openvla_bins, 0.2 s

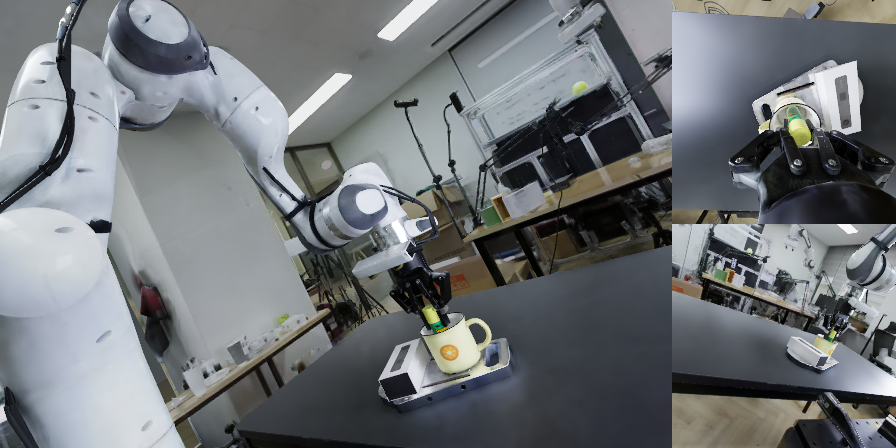R 202 195 716, 44 89 -6, -65 36 67, 31. Camera 339, -44 -90 6

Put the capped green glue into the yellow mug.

128 128 128 128 128 128 0
